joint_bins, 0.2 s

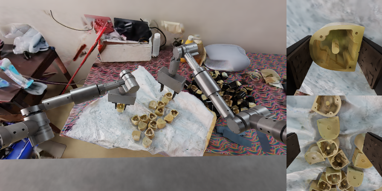R joints 142 -105 -83 -56 8 100 62, 592 -166 123, -1 0 -100, -66 -75 1, 78. L joints 37 110 -47 -54 -29 93 -59, 532 129 63, 2 21 -98, -5 -98 -21, 46. Torso joints 283. Base. Camera 87 -3 798, 59 -1 -81, -2 -100 0

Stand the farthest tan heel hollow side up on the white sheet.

128 129 126 130 130 124 120 252 128 129 129 132 129 123 129 2 128 128 128 128
